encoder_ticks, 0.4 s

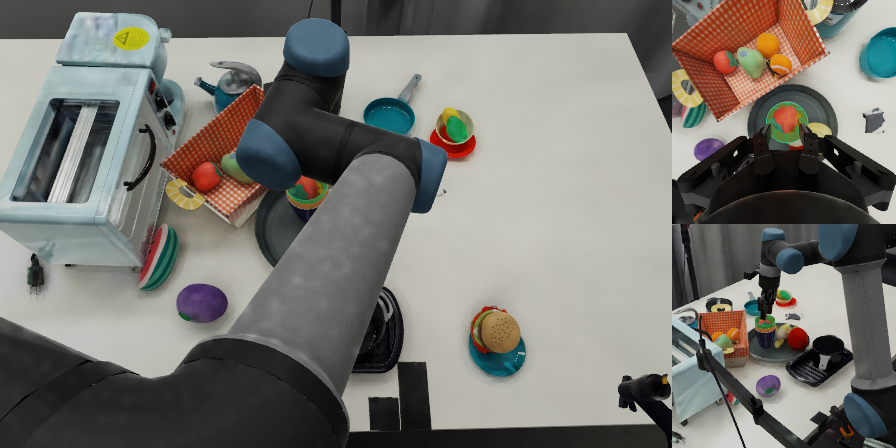R joints -201 -67 96 -120 -83 -43, 630 -66 153, 5 10 -99, 38 -92 -7, 45. Camera 197 -115 811, 46 0 -89, 0 -100 0
-237,1289,3142,682,1098,1561,45

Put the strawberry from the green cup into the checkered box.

-226,1343,3088,746,1081,1571,41
